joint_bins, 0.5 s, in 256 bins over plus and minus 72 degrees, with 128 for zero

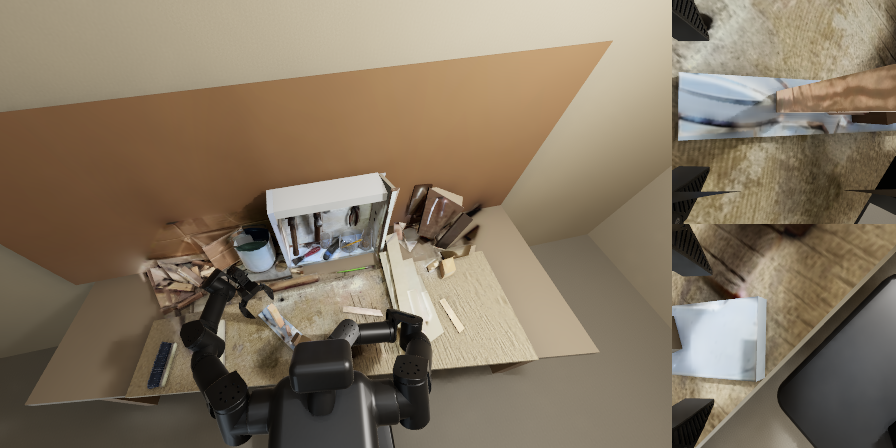R joints -46 -27 79 -129 45 -43 101, 182 35 35, 19 19 -96, -72 70 0, 108. L joints -61 44 -61 -48 10 -42 -103, 425 289 41, -34 -37 -86, -72 69 -1, 108. Camera -57 -53 1244, 63 -3 -77, -8 -100 -3

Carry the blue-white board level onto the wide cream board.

123 126 139 130 137 133 116 255 123 123 111 143 133 118 136 255
